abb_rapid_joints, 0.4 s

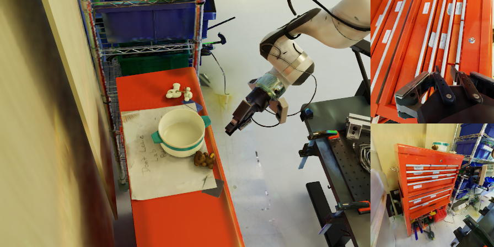R joints -15 43 -15 -115 112 105 -69, 650 -121 188, 77 58 -27, 17 22 96, 31. Camera 877 632 1296, -7 -58 -81, -99 11 0
MoveAbsJ [-14.5,43.3,-15.0,-115.2,112.4,105.5,-68.8], vmax, fine, tool0;
g_MoveTo 30.8;

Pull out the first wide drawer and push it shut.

MoveAbsJ [-18.3,51.0,-11.0,-108.5,119.1,100.5,-68.3], vmax, fine, tool0;
